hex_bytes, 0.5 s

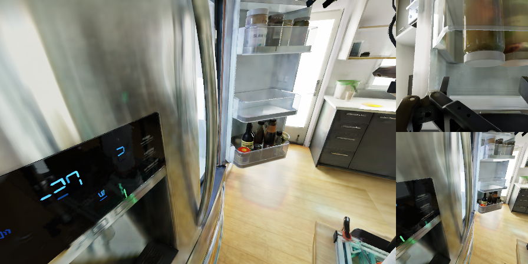R 465 -165 774, -29 50 82, -94 0 -34, 84. Camera 607, -1 43 90, 100 3 0

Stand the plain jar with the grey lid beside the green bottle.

8938189C4A1D87C9320BA
